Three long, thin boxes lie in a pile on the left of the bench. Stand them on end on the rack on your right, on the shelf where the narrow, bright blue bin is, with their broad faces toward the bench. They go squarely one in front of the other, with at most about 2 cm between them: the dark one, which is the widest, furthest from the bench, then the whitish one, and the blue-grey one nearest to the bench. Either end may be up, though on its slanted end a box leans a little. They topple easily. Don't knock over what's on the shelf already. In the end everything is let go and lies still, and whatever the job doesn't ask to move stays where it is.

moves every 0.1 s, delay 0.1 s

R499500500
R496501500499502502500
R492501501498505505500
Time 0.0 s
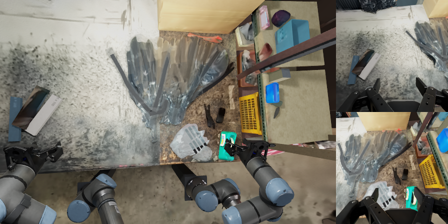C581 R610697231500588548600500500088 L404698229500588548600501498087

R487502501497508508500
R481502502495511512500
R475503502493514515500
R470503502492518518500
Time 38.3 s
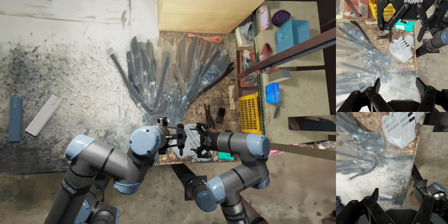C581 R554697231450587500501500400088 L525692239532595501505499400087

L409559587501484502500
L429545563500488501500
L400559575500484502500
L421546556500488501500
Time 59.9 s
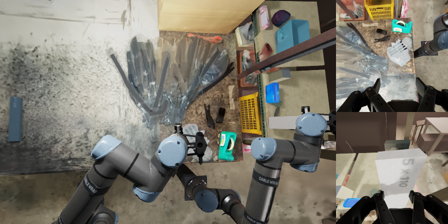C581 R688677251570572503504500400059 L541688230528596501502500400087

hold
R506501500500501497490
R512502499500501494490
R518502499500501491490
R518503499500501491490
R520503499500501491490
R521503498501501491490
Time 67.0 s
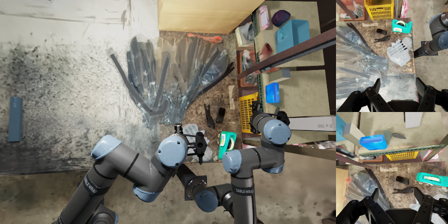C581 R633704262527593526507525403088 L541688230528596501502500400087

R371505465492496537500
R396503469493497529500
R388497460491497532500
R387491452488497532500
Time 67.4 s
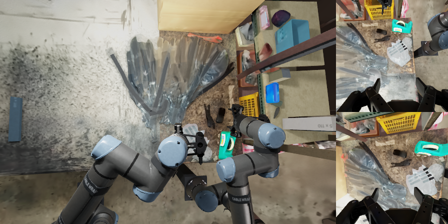C581 R604706256499597523503523403088 L541688230528596501502500400087

R382486443485497534500
R408487453488497527500
R414483450486497525500
R423481451486497523500
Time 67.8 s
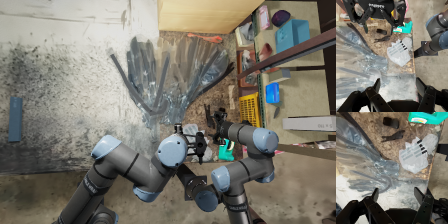C581 R577704246473595514500515401088 L541688230528596501502500400087

R429480451486497521500
R439481455487497518500
R455485465490498514500
R471490476493499509500
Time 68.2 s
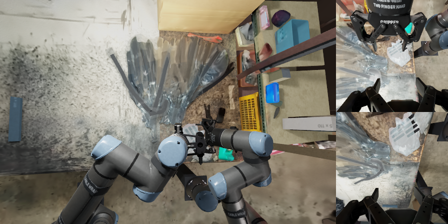C581 R560699236456590504501504400088 L541688230528596501502500400087

R484494486496499505500
R492498492498500503500
R496499496
R498500498
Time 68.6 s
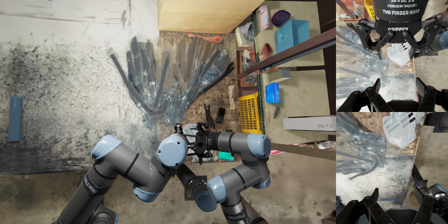C581 R554697231450587500501501400088 L541688230528596501502500400087

hold
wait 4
L497502505
L490507518500497500500
L477516537500493500500
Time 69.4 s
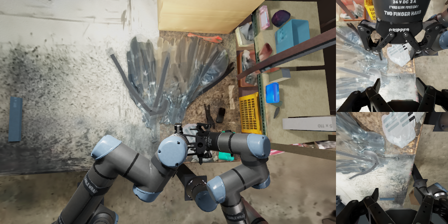C581 R554697231450586500501500400088 L541688230528596501502501400087

L459527562500488500500
L438538585500483501500
L414549605500478501500
L426541586500481501500
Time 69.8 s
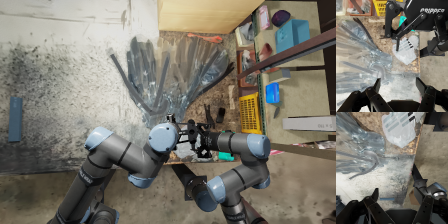C581 R554697231450586500501500400088 L533694244527596504511501401087

L405549596500478500500
L426537569500484500500
L399548582499479500500
L420537561499484500500
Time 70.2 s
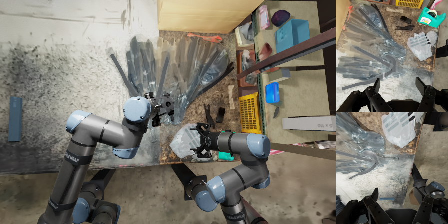C581 R554697231450586500501500400088 L514704266526596508527501404087

L386550574499478500500
L409539556500483500500
L372553565500477500500
L398542548500482500500
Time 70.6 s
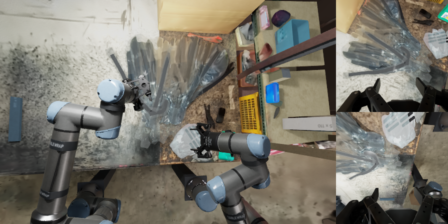C581 R554697231450586500501500400088 L491714284524596512542501409087

L359556553500476500500
L389544538500481500500
L350558538499475500500
L383545526499481500500
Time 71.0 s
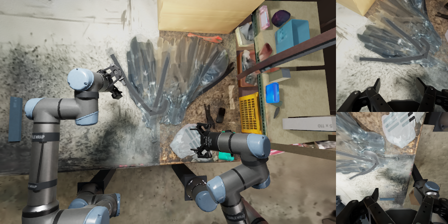C581 R554697231450586500501500400088 L462726297522596516557501418087

L344558520499475500500
L379545512500480500500
L342558502500475501500
L378545497500480501500
